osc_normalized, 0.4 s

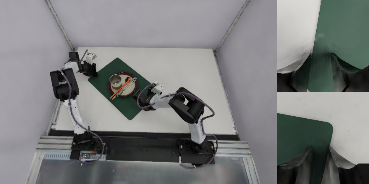R 334 -76 21, 81 -39 -43, -48 -87 -12, 29. L 496 354 22, 53 -47 -71, -51 -84 18, 32. Camera -166 15 950, 49 2 -87, 3 -100 -1

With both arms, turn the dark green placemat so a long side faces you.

[0.143, -0.050, 0.004, 0.008, -0.004, 0.146, 0.30, -0.128, 0.007, 0.001, 0.006, -0.004, 0.104, 0.30]
